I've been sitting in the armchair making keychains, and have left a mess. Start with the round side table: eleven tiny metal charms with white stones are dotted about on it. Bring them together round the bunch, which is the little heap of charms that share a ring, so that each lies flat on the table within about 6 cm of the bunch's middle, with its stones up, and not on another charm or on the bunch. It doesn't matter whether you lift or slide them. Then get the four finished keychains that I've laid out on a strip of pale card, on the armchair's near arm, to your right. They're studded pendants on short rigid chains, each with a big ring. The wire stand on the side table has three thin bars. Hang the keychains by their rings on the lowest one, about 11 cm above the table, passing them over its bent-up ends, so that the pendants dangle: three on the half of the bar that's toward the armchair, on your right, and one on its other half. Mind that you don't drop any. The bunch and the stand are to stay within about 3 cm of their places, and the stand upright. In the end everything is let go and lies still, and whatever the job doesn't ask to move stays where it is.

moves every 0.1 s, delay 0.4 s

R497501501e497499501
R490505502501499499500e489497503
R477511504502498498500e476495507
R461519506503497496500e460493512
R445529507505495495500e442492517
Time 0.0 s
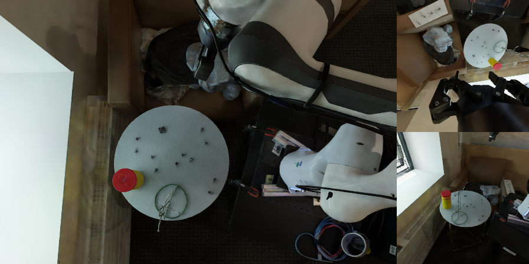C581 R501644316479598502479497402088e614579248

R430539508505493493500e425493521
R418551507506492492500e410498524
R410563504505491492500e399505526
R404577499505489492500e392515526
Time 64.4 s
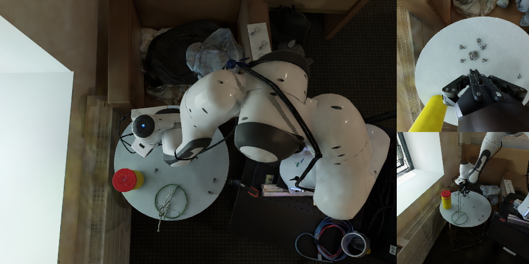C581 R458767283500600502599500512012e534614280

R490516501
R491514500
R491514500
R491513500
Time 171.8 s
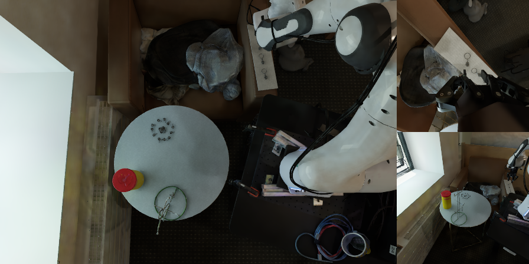C581 R573760387501600499577499436049e592608313

R496523512502495502500
R496523512502495502500
R497524512502496502500
R497525512502496501500
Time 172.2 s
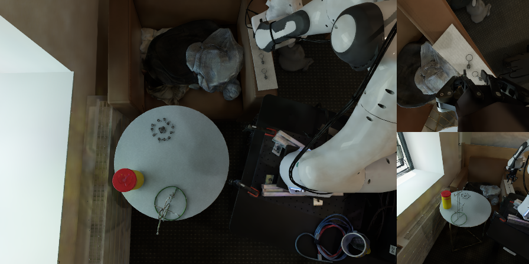C581 R573764388502600498581498442049e593612316

R498525512502496501500
R498523512502496501500
R498520511502497501500
R499518511502497501500
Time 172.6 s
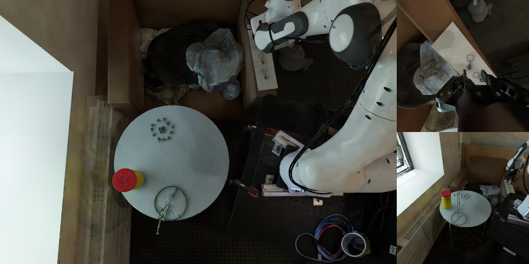C581 R572766388501600499582498442049e593613317

R499516511502497501500
R499515511502497501500
R499515511502497501500
R499515509
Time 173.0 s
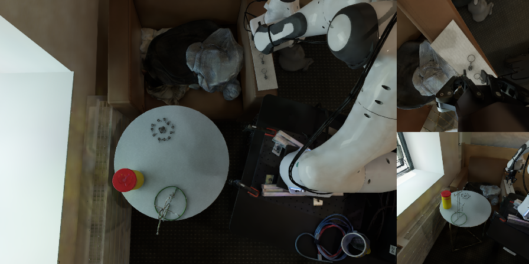C581 R572768388501600498582498442049e593615318

R498513505
R497509502
R497503500
R497500500
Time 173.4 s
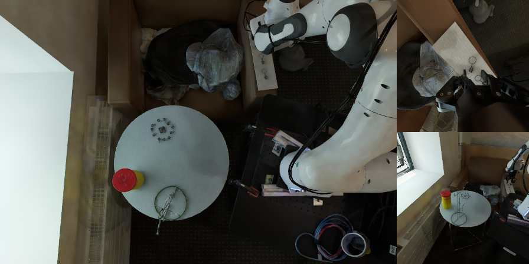C581 R573770390501600500583499444049e593616319

R497500498
R498500498
R498500498
R499500498
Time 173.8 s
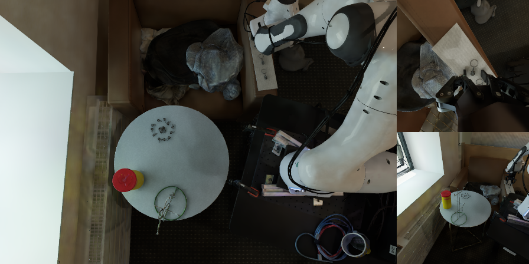C581 R572772391500600501583500445049e594619320

R499500498
R500500498
R500500498
R500500498499500500477
R500499498499500500477
R500498498499500500461
R502499497499500499477
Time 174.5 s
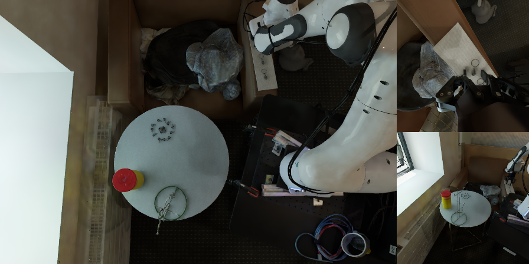C581 R572772391500600501583500445049e594619320

R502499497499500499474
R502500497499500499485
R502491497499500499485
R502482497499500499485
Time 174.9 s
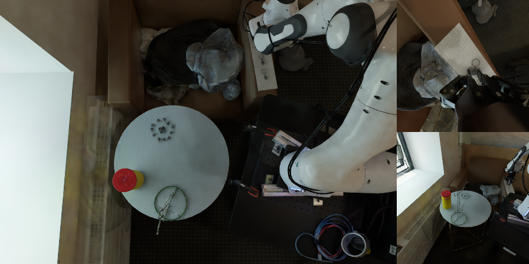C581 R571772391500600501584501445015e594619320

R500464494499506499490
R498446491499512500490
R492437479500519500490
R487434466499524500490
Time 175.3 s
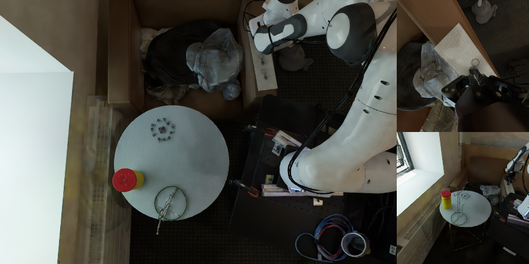C581 R571771391500600501584500445015e594618320

R482445453499526500490
R479457446499525499490
R481469451499521499490
R481477453501521499490
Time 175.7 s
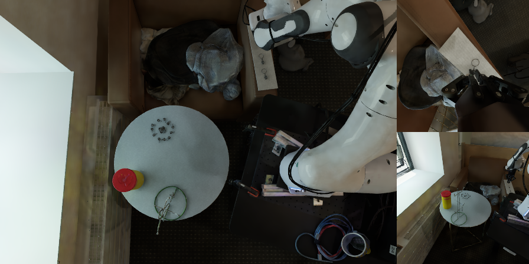C581 R569761391500600501575501434015e593612315

R482481456502522498490
R487483463503519498490
R485482462504520496490
R484480461505521494490
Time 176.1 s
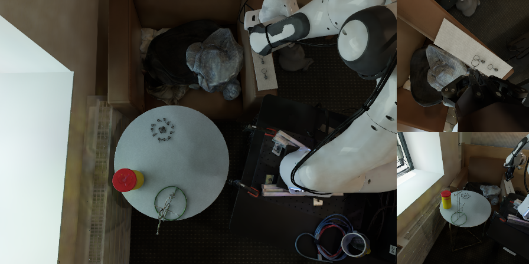C581 R561753378501600499559499419015e589602308

R488479467504518495490
R485478465505518494490
R485478464505519493490
R490479470505517494490
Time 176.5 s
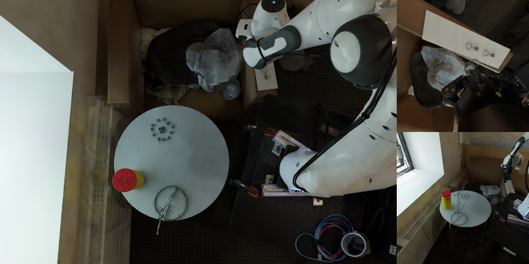C581 R555754367504600499542498409015e582598303

R488480466504518493490
R487479464503519492490
R491479470503516493490
R488479468503517492490
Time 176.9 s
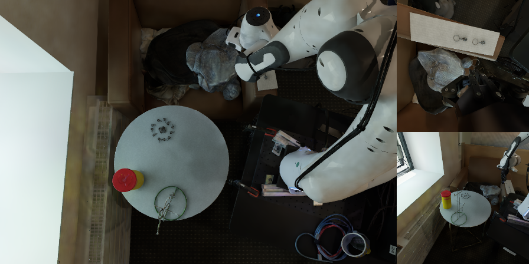C581 R548752357511599500524498403015e575596297

R487479465503519492490
R491480470502516493490
R488479468502517493490
R486479465501519493490
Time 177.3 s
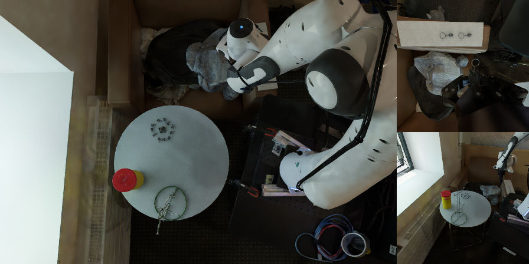C581 R543751348518598499507498400015e569594291

R489480471501517494490
R484480468500518494490
R479480465499520494490
R480482470499518496490
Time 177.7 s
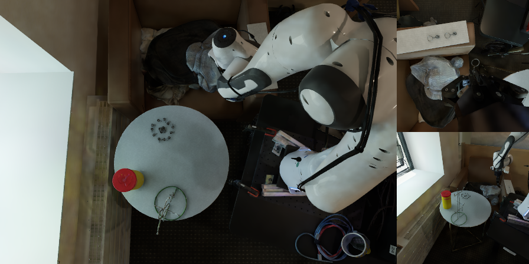C581 R538750338526596496490499401015e565593287

R475482467498519496490
R473483463497521495490
R477484468497518496490
R474485466497519496490
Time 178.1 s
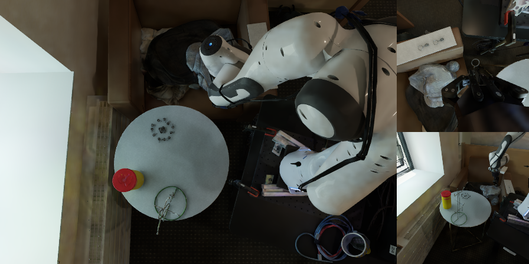C581 R534748329533594491473500404015e562592283

R472486463496521496490
R476488468496519497490
R473489465496520496490
R471491463495521496490
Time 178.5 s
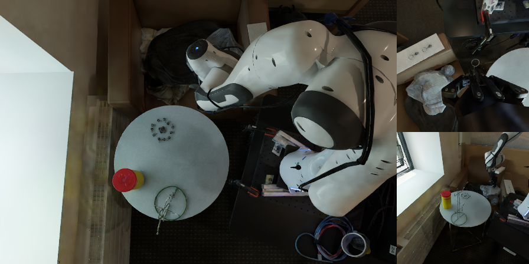C581 R529746320537591484458501409015e559592281

R474493467495518497490
R471493465494519497490
R470493462493521496490
R473493467494519497490
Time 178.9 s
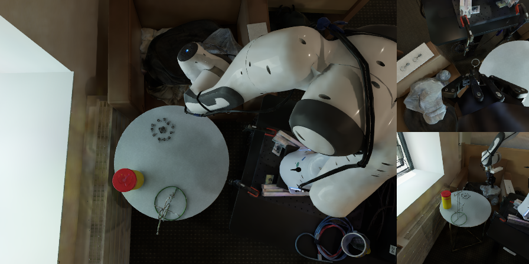C581 R523744310538589475442502419015e557593279

R470492465493520497490
R468492462493521497490
R472491467493518498490
R470491464493519498490
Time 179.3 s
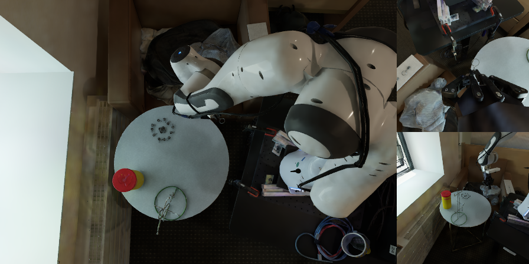C581 R517743300538585464429502430015e555594279

R468491461492521498490
R471491466493519499490
R470491465492520499490
R468490462492521499490
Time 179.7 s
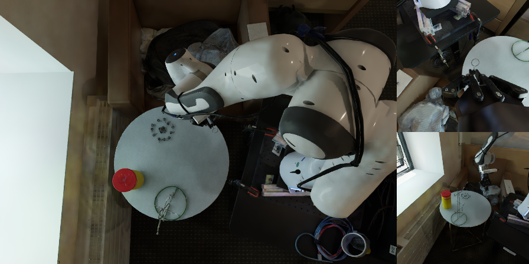C581 R511742291534582454418502443015e553595279

R471490467493518499490
R469490465492519499490
R467490461491521499490
R471490467492519500490
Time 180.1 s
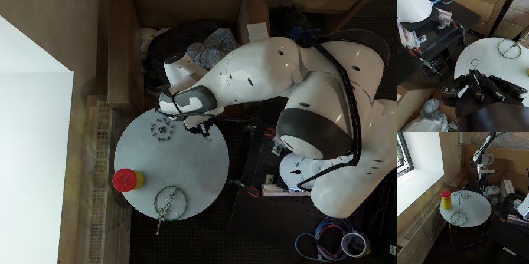C581 R505741281527578443409502459015e552596279

R471491465492520500490
R470491462492521501490
R475492467493519501490
R475495465493520501490
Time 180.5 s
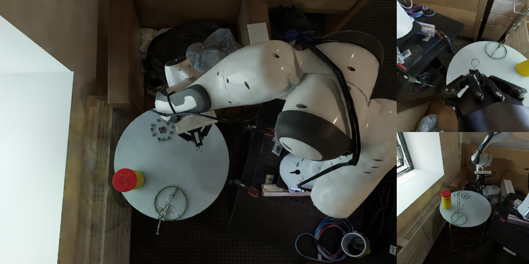C581 R498740271518573434403502476015e551597279

R474497463493522502490
R478498469495519502490
R479501467495520502490
R477502465494522502490
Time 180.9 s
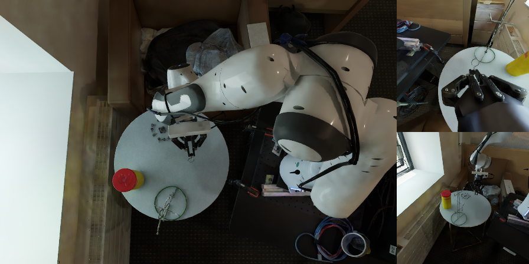C581 R491739261507567426400502492015e550597278

R480502470495519502490
R484507471496515503490
R486510475498512504490
R486511477499510504490
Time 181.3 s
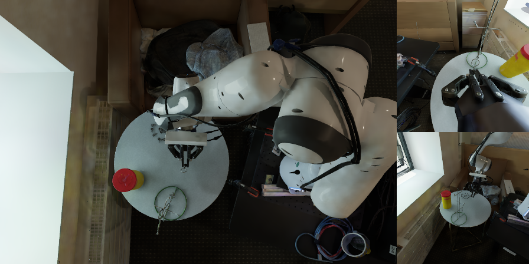C581 R485740251493561421401502511015e549598278

R488511479500509504490
R490508486500507504490
R492507489501505504490
R493506492502503504490
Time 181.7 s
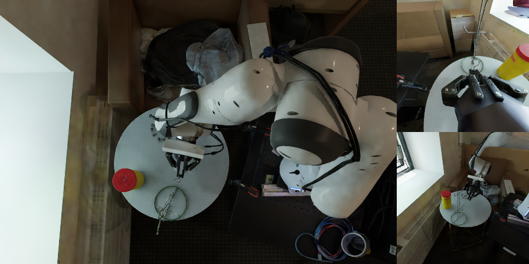C581 R481742241483557420403503523015e547600278

R493506493503503504490
R492506493503502504490
R492505494503502504490
R491505494502502504490
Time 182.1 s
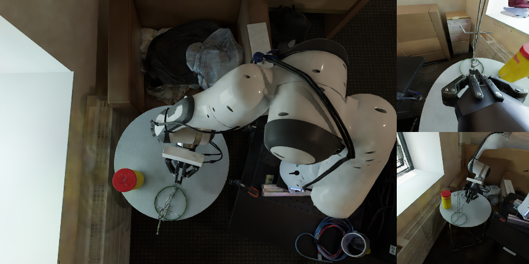C581 R480745237480556419404504526015e544602278

R490506495502503504490
R490505497502503504490
R490504499503503504490
R491503500503503504490
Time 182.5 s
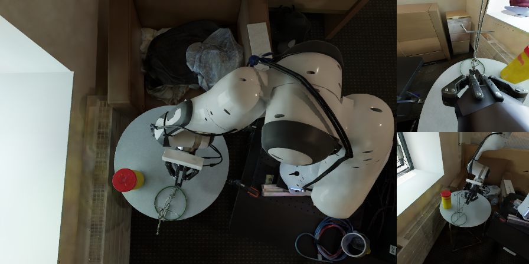C581 R480746234481556420404504526015e543603278

R491501501503503504490
R491501502502502504490
R492500502502502504490
R492500502502502504490
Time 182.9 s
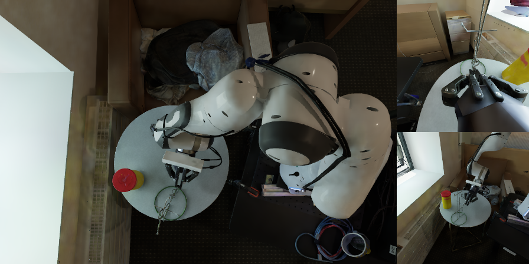C581 R480748233480556420404504527015e542603278

R493501502502502503490
R495501502502502502490
R498500502
R499499503
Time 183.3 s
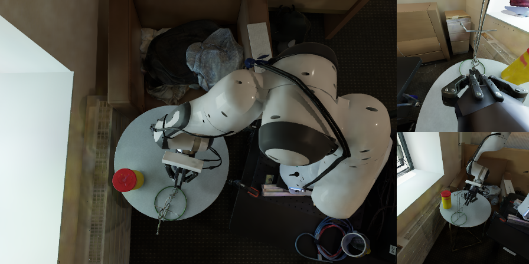C581 R478748233479556420404502527015e542603277

R500499503
R500498502
R501498501
R501497499
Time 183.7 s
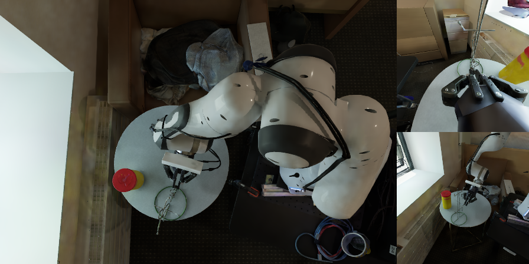C581 R477748233477557421404500528015e542603276

R501497499
R501497499
R501497499
R501497499
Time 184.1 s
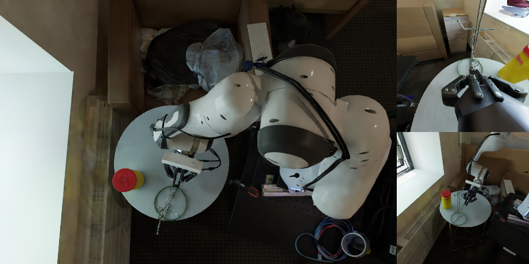C581 R477748233476557422404500529015e542603276

R501497499
R501497499
R501498499
R501498499
R502499499
R502499499
R502500500
R502500500
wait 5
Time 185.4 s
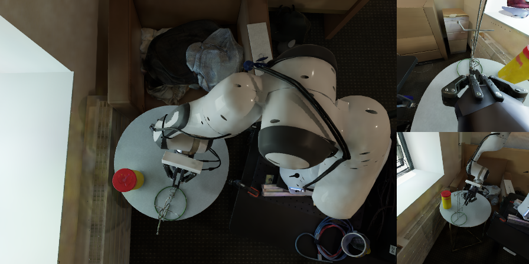C581 R477748233476557421404500529015e542603276

R501503497
R502506493
R501508490
R498510488500502500490
R497510490
R497513492501502500490
R498516495501502500490
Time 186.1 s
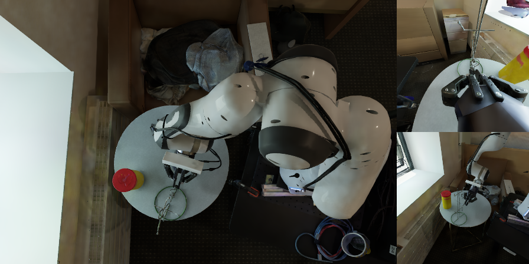C581 R478748232476557421404500529015e542603276

R498517496
R498519496501503500490
R498521495501503500490
R498521494
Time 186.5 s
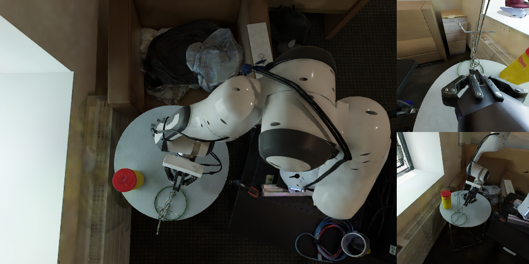C581 R477748230474556422405501532015e541603275

R498519495
R498516496
R497513497
R496512498
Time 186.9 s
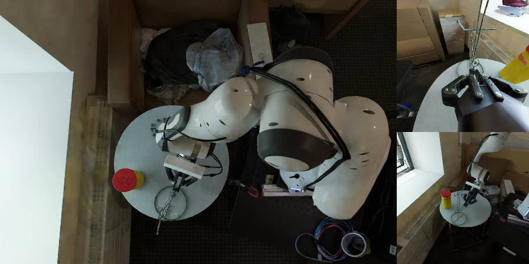C581 R477750230471557423406500535015e541604275

R496512498
R496512498
R495511498
R494509498
